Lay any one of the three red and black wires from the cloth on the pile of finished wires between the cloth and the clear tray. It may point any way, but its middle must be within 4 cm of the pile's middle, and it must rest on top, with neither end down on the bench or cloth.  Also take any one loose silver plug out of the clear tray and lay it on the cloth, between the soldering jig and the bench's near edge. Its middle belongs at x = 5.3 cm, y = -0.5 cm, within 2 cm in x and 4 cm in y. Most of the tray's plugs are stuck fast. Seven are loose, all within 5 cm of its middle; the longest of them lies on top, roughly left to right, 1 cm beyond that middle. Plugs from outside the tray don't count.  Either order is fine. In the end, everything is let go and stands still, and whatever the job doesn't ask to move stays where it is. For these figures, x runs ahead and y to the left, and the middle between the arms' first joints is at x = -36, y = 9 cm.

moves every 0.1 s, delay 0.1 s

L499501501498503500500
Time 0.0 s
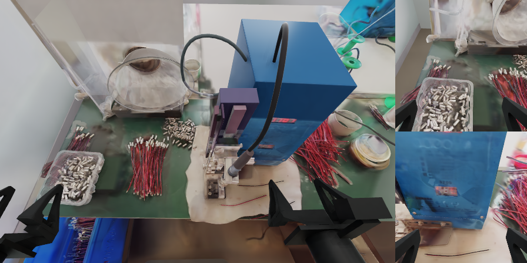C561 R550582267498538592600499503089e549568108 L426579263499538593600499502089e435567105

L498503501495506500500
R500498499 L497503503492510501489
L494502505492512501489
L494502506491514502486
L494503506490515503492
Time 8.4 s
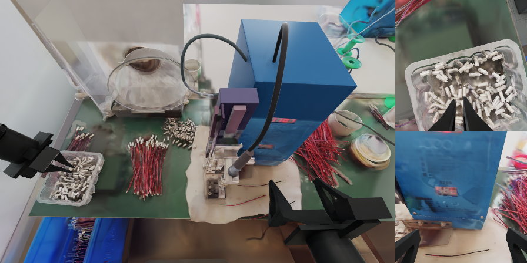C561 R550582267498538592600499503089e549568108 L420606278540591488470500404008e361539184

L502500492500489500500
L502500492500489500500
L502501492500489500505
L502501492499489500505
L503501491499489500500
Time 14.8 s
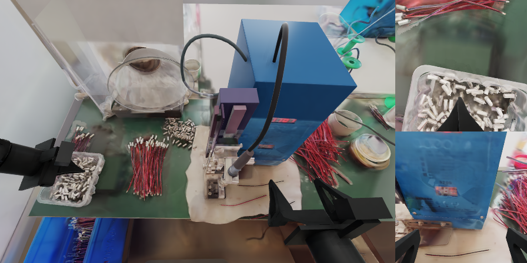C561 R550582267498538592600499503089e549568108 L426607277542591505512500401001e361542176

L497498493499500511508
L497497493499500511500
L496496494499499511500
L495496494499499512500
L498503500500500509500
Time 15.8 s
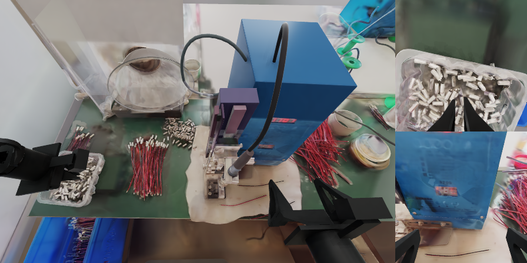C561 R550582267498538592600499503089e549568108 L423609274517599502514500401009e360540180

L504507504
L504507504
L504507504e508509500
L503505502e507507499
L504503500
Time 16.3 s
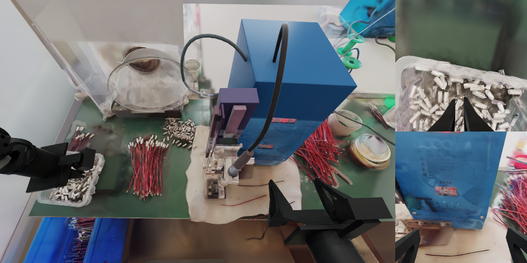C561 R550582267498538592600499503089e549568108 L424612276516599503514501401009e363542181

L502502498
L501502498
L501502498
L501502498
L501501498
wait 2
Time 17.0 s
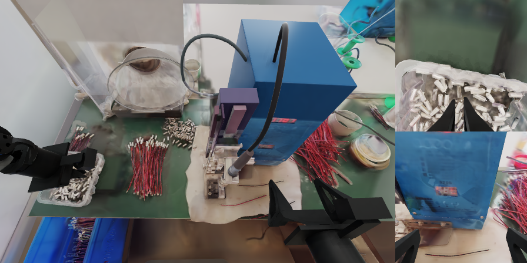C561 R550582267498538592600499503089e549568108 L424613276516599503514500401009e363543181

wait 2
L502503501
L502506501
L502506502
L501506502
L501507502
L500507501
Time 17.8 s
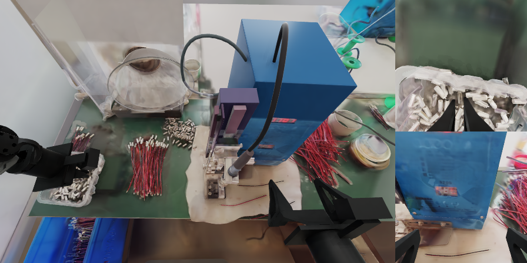C561 R550582267498538592600499503089e549568108 L425614277517599502514500401009e365544182

L501506500
L501503499
L501502499
L501503499
L501502499
L501503499
L501502500
L501502500
L501502499
L501502499
L501502500
L501502500
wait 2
L502501499
L502501498
L502502497
L502502497
L502502497
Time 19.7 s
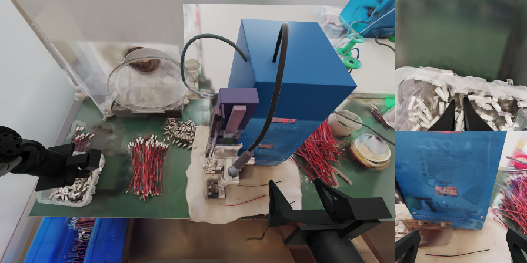C561 R550582267498538592600499503089e549568108 L425616277516599503514501401009e365544181

L502502497
L502502497
L502502497
L502502497
L502502497
L502502497
L502502497
L502502497
L502502497
L502502497
L502502497
L502502497
L500493498500501499500
L498485499500503498500
L496484497502506496500
L495485498504508494500
L491488497505508494500
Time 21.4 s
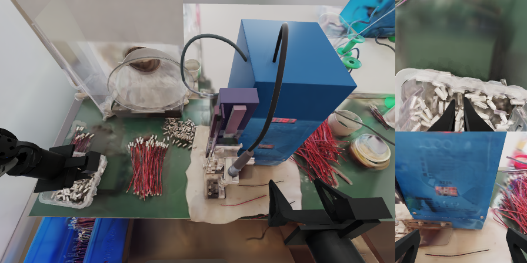C561 R550582267498538592600499503089e549568108 L428613276522598504507502400009e364543180

L489491497504508495500
L490491496504509495500
L492490498505509494500
L491489498504508494500
L491490497503508494500
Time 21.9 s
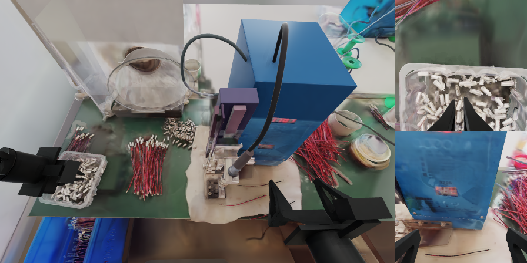C561 R550582267498538592600499503089e549568108 L425609274534594507491511401009e359540175

L495498500503506496500
L497504503502503499500
L498505504
L499504504
L502503504
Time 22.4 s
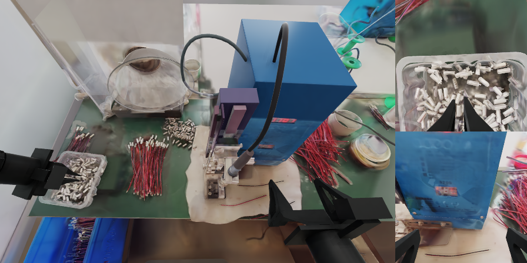C561 R550582267498538592600499503089e549568108 L423610274538592507485514402009e357539174

L502503505
L501502506
L500502506
L500500506
L499498505
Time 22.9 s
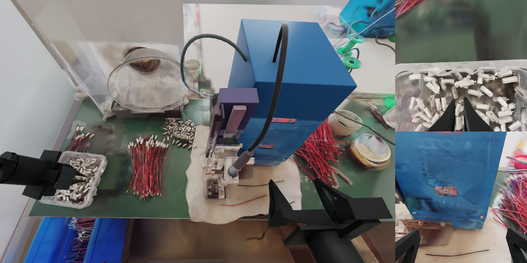C561 R550582267498538592600499503089e549568108 L425614274539592507485514402009e359541174

L498496504
L498495504
L497495504
L497496503
L498498502
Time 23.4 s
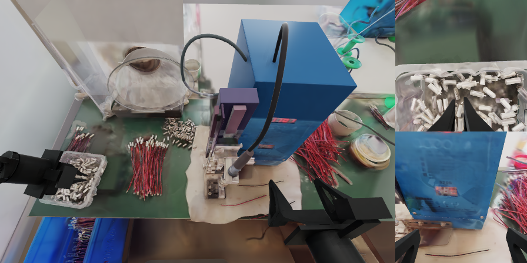C561 R550582267498538592600499503089e549568108 L425614275539592507485514402009e359541175

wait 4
L502501500
L505502499500501499500
L505502500
L504503500501501499500
L504502500
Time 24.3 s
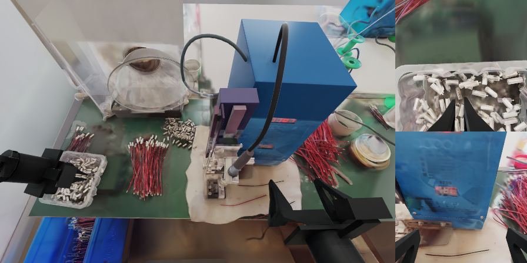C561 R550582267498538592600499503089e549568108 L425613275539592508484515402009e360541175

L502501499
hold
L502501499
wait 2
L502502499
L502503498
L503503498
L503504498
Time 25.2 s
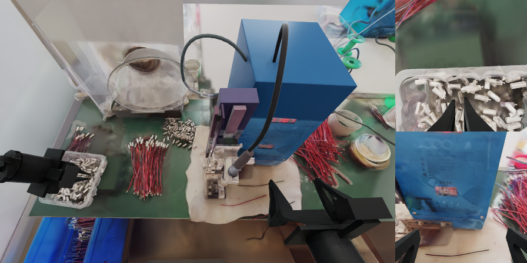C561 R550582267498538592600499503089e549568108 L426614276539592508484516403009e360542175

L502503498
L501502499
L501501498
L501501498
L501501498
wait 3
L501503499
L501504499
L502505499
L503506499
L503505499
L502505499
L503505498
L503505499
L503505499
L503505499
L503505498
L503505499
L503505499
L502505499
L502505498
L503505498
L503505499
L501500500
L499496500
L498489500498501500500
L496483500
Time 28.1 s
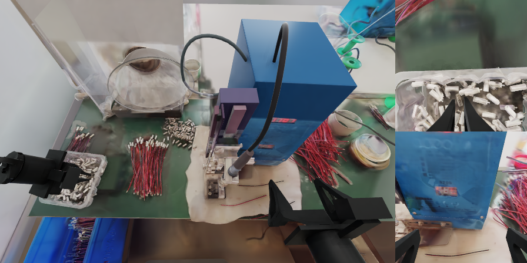C561 R550582267498538592600499503089e549568108 L427615275539592508483515403009e360542175

L499487500496500500500
L501494503495500499500
L500502506495499500500
L500505506495499500500
L505503503497499499500
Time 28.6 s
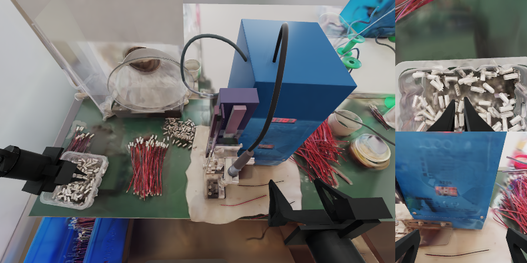C561 R550582267498538592600499503089e549568108 L426613275539592500483507402009e361541177

L505502503498499498500
L502503503497499499500
L500501503
L501498504
L500498502
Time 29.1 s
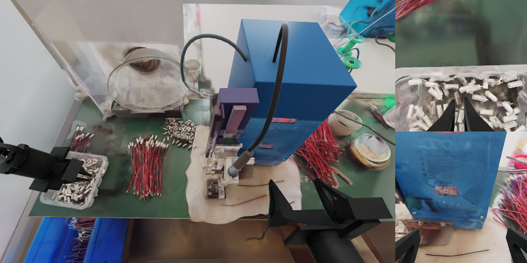C561 R550582267498538592600499503089e549568108 L427615275541591496484503401009e363543179

L500498502
L500498502
L500498502
L500498502
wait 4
L502501499500502500500
L503501499500504500500
L503501499500505500500
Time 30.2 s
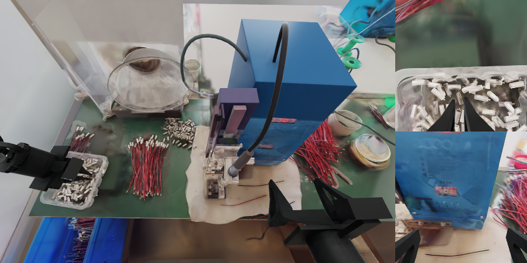C561 R550582267498538592600499503089e549568108 L428614275541591496483503401009e363543180

L503501499500505500500
L503501499
L503501499
L502501499
L502501498
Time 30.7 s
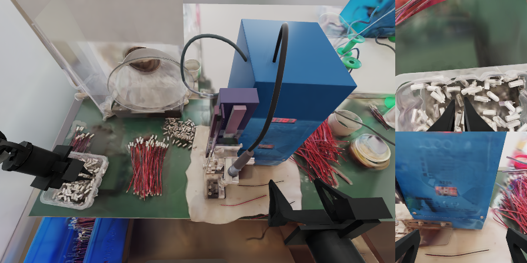C561 R550582267498538592600499503089e549568108 L428614275540591494478503402009e364543181

L502501498
L501501499
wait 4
L501500499
L502500498500501500500
L502500498
L502500499500502500500
hold
hold
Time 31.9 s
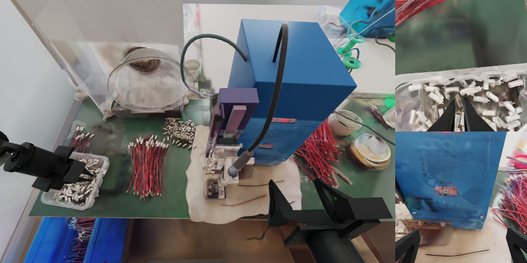C561 R550582267498538592600499503089e549568108 L429615275540591493477503403009e364543181

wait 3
L498502500
L495502501500498500500
L493502502500497500500
L491501504500496500500
L492502503500497501500
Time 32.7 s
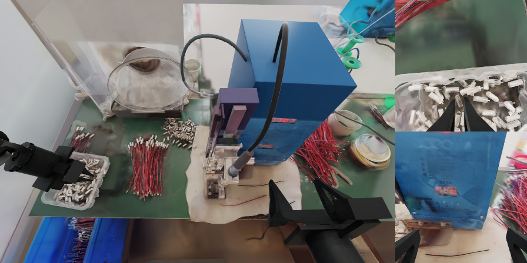C561 R550582267498538592600499503089e549568108 L429615275541591493477503403009e364543181

L490502503500497501500
L488501505501496501500
L487502505501496502500
L488502503500496502500
L489502503500497502500
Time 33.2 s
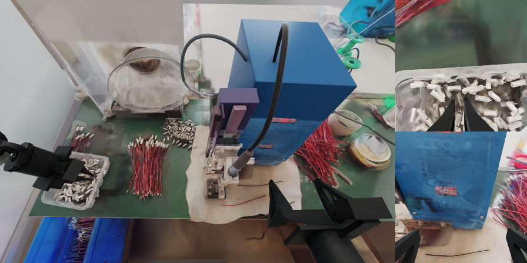C561 R550582267498538592600499503089e549568108 L428615275543590494480503402009e364543181

L491502503
L491502503
L491502503
L491502503
L492502503
L493502502
L495502500
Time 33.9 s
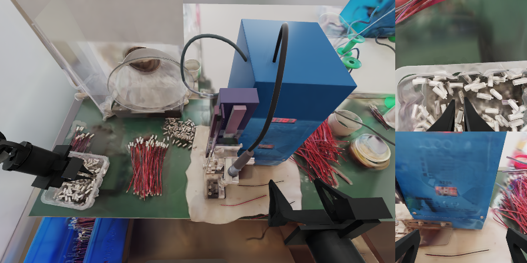C561 R550582267498538592600499503089e549568108 L427615276542591495482503402009e364543181

hold
L503499498
L503499498
L503499499
L503499499
L502500499
hold
L501502500
L501504500
L499504500500499499500
L495504501500497500500
L493504502500497500500
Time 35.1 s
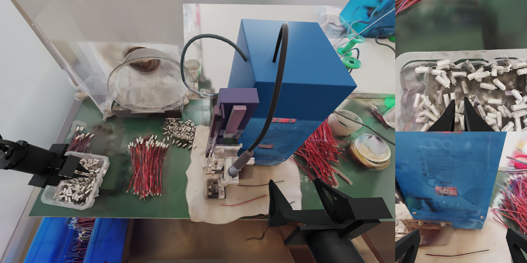C561 R550582267498538592600499503089e549568108 L425615277542591496484503401009e363543181

L492503503500497501500
L491503504500496501500
L490503504500496501500
L491504503501497501500
L492504503501498502500
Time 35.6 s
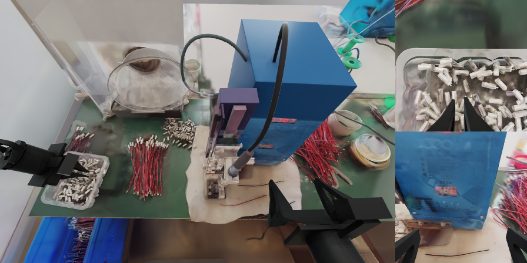C561 R550582267498538592600499503089e549568108 L425615278544590497487503401009e363543180

L492503502
L492503502
L492504502
L493503502
L494503502
L494503502
L494503501
L494502502
L494503502
L495503501
L495503501
L495502502
L494503501
L495503502
L494502502
L495493498499498506500
L497483495498497510500
L501481492499496512500
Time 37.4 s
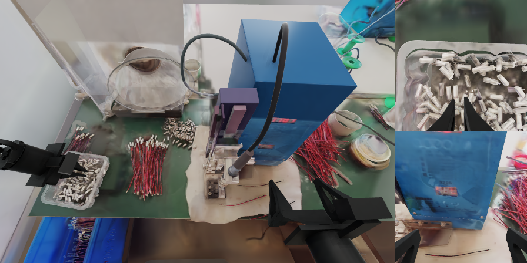C561 R550582267498538592600499503089e549568108 L422615277538593498491502400009e363543180

L509482491500495512500
L513483492501494513500
L514485491501494513500
L514485492501495510500
L512486495500496509500
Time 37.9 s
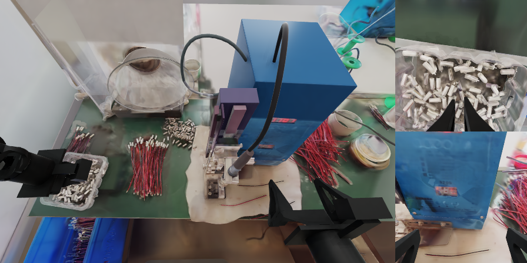C561 R550582267498538592600499503089e549568108 L423611272512599500503500400009e361540180

L511492499499498505500
L512497506500499502500
L511498504
L511499504e509509501
L512500503500502497500e510511500
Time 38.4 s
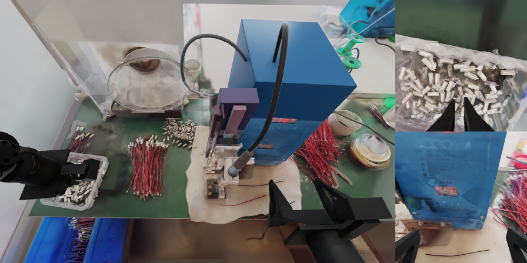C561 R550582267498538592600499503089e549568108 L422611272500600501508501400009e362540183

L513502502500502497500
L512504500499501498500
L512504501
L512502503499501497500
L511499502499501497500
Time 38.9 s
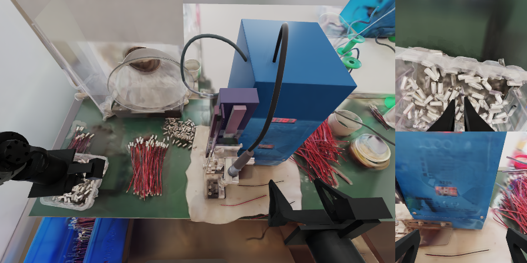C561 R550582267498538592600499503089e549568108 L424613273500600501508501400009e364543183

L509497501
L509495501
L509495501
L509495501
L507496500
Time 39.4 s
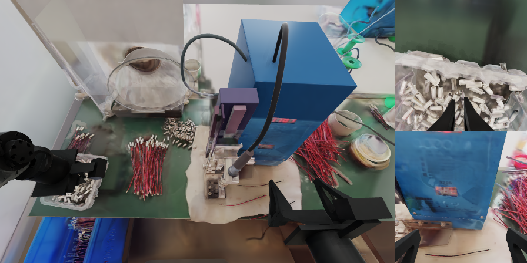C561 R550582267498538592600499503089e549568108 L424614273501600500508500400009e365544183

L504498500
L502499500
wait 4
L501502501
L502505502
L502504502
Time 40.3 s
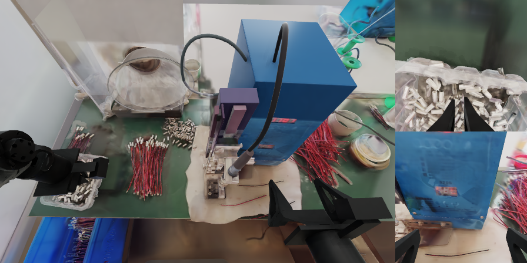C561 R550582267498538592600499503089e549568108 L426614273503600500507500400009e366544184

L502504503
L501505503
L501506503
L502505502e507508497
L502504501e506507497
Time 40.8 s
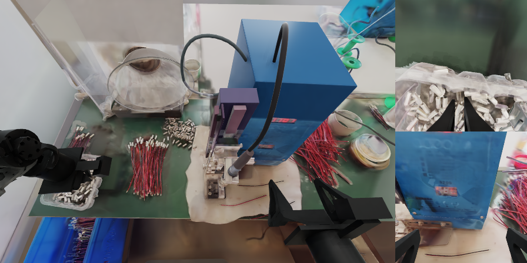C561 R550582267498538592600499503089e549568108 L427615275503600500507500400009e367545185

L503504498
L500504497
L499503498
L498502498
L498502498
L499502499
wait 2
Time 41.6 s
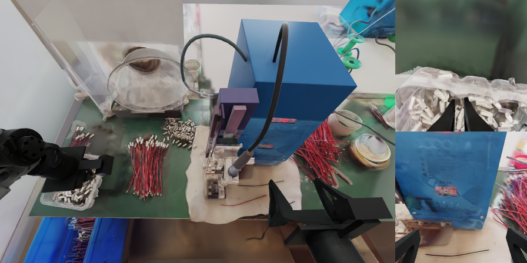C561 R550582267498538592600499503089e549568108 L427616276503600501507501400010e369547184

hold
hold
L500502498
L500503497
L500503497
L500503498
L501503497
L501503497
L500503498
L500503498
L500502498
L500502498
L500502498
L500502498
L500502498
L500502498
L500502498
L500502498
L500502498
L500502498
L500502498
L500502498
L500502498
L500502498
L500502498
L500502498
L500502498
L500502498
L500502498
L500502498
L500502498
L500502498
L500502498
L500502498
L500502498
L500502498
L500501499
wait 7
L500501499499500500490
L500501499499500500490
L500501497
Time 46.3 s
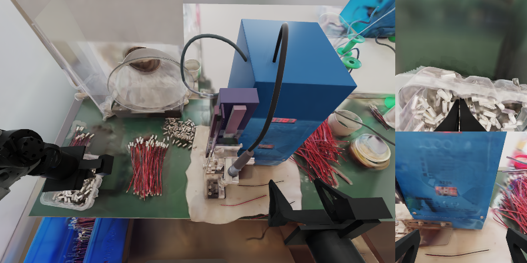C561 R550582267498538592600499503089e549568108 L427616276503600503507502400001e369547184

L500501497
hold
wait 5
L498500500
L496500501
L494499502
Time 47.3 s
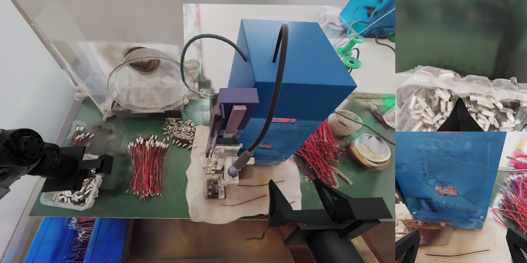C561 R550582267498538592600499503089e549568108 L427616276503600501507501400000e369547184

L492499503
L492498504
L491498505
L491498505
L491498505
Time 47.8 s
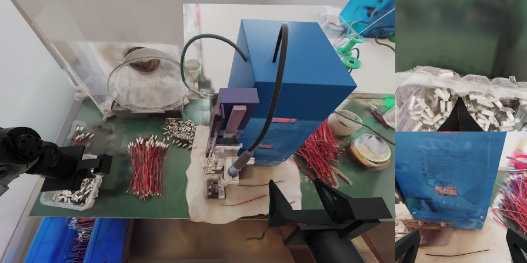C561 R550582267498538592600499503089e549568108 L427616276505600500506499400000e369546184

L492499505e501502497
L493498505e501502498
L496499505
L500499505
L500499504
